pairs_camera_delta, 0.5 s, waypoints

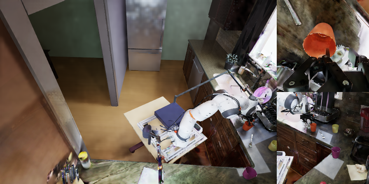R 1089 285 1496, 29 68 67, -58 -43 69, 45. Camera 1297, 0 -76 -65

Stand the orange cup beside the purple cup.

position x=+7 y=+30 z=+20 rotation rx=+0.9 ry=+0.1 rz=-5.1 grip=-4
